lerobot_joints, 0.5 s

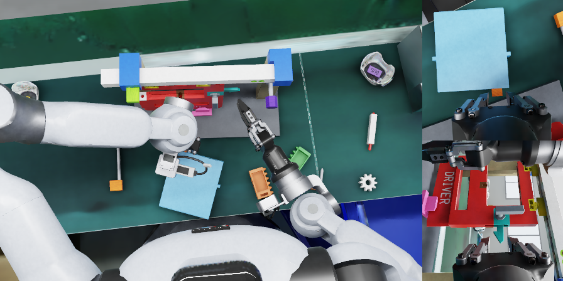R joints -91 41 -1 125 -64 -21 16, 377 -99 186, 90 43 0, 0 1 100, 32. L joints 142 65 -82 -116 23 -15 52, 317 46 56, 3 -1 -100, 37 93 0, 32. Camera 120 -3 1273, 17 -2 -99, -11 -99 0
{"right_j1.pos": -91.0, "right_j2.pos": 41.2, "right_j3.pos": -0.6, "right_j4.pos": 124.6, "right_j5.pos": -63.7, "right_j6.pos": -21.0, "right_j7.pos": 16.2, "right_grip.pos": 36, "left_j1.pos": 142.2, "left_j2.pos": 64.9, "left_j3.pos": -82.1, "left_j4.pos": -115.7, "left_j5.pos": 22.9, "left_j6.pos": -15.1, "left_j7.pos": 52.1, "left_grip.pos": 35}

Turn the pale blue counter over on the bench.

{"right_j1.pos": -91.0, "right_j2.pos": 41.2, "right_j3.pos": -0.6, "right_j4.pos": 124.6, "right_j5.pos": -63.7, "right_j6.pos": -21.0, "right_j7.pos": 16.1, "right_grip.pos": 37, "left_j1.pos": 144.1, "left_j2.pos": 65.7, "left_j3.pos": -81.2, "left_j4.pos": -114.3, "left_j5.pos": 24.6, "left_j6.pos": -14.4, "left_j7.pos": 51.3, "left_grip.pos": 36}
